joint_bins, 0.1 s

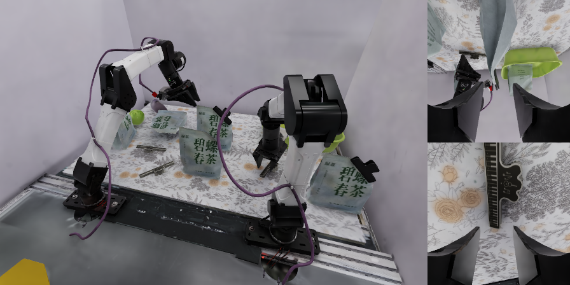R joints 12 88 51 -41 9 36, 263 -257 42, 23 -12 -97, -42 -91 1, 42. L joints -19 133 144 -91 23 -107, 421 64 213, 3 -42 -91, 100 -4 5, 42. Camera -365 -186 576, 80 17 -57, 20 -98 -1

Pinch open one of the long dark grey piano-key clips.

128 130 128 130 128 128 115 128 128 128 128 128 128 113
